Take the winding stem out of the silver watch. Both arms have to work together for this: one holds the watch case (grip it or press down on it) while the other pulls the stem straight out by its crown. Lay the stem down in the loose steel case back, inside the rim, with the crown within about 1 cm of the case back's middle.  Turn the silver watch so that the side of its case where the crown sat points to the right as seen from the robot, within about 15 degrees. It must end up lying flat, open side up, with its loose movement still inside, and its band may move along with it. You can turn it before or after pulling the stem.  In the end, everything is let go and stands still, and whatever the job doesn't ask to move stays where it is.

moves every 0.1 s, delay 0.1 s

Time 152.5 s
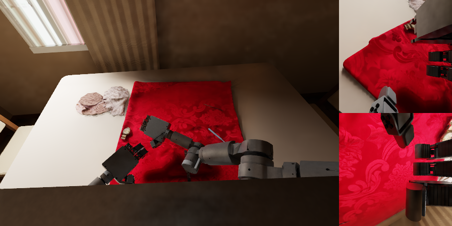C551 R476673355503594535556528422013e556594287 L455670309493600503521499598083e434614201 E500550

hold
hold
hold
hold
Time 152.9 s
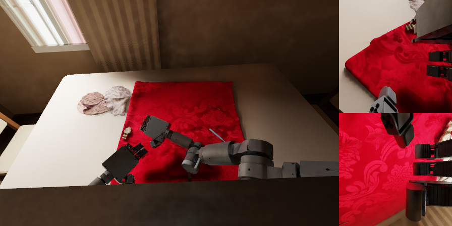C551 R477673355503594535555528421013e556595286 L456670309493600503521499598083e434614201 E500550

R499498500e499499500
R496495499501501503500e500502498
R492492498502502506500e502508495
R490488498503504508500e504511493
R490485496503506511500e505514490
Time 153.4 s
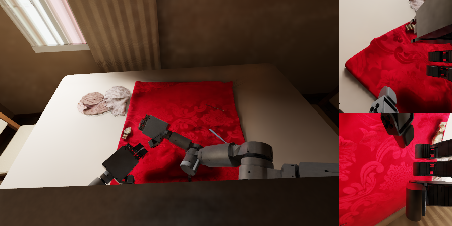C551 R473670354497593538550534420013e557597284 L456670309493600503521499598083e434614201 E500550

R491481496503507513500e505516488
R494478497504509514500e506519485
R499477498504512514500e506520483
R508477499503515515500e507520482
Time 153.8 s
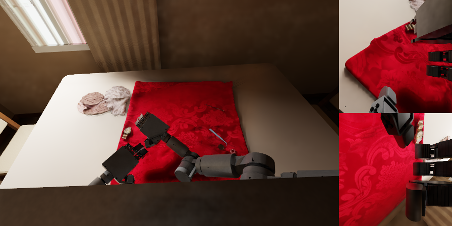C551 R471661353484589544531547417013e560605278 L456670309493600503521499598083e434614201 E500550

R516477499502517515500e510522482
R526480499501520514500e515524482
R536488491497524516500e513523474
R548494494495526514500e509519470
